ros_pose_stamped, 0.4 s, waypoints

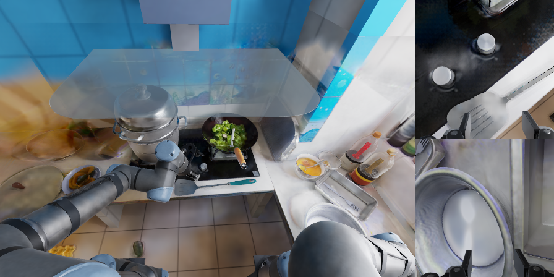R 22 -600 336, 51 5 -86, -86 -2 -51, 50. L 397 50 349, 28 -19 -94, -56 -83 0, 60. Camera -73 -4 1109, 68 -4 -73, -3 -100 3
right_pose: {position: {x: 0.0216, y: -0.6001, z: 0.3357}, orientation: {x: -0.694, y: 0.669, z: -0.175, w: 0.202}}
right_gripper: {position: 0.0497}
left_pose: {position: {x: 0.3969, y: 0.0499, z: 0.3486}, orientation: {x: 0.942, y: -0.287, z: 0.166, w: 0.052}}
left_gripper: {position: 0.0602}

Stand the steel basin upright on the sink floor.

right_pose: {position: {x: -0.0005, y: -0.5920, z: 0.3287}, orientation: {x: -0.710, y: 0.643, z: -0.193, w: 0.214}}
right_gripper: {position: 0.0501}
left_pose: {position: {x: 0.3968, y: 0.0498, z: 0.3485}, orientation: {x: 0.942, y: -0.287, z: 0.166, w: 0.052}}
left_gripper: {position: 0.0601}
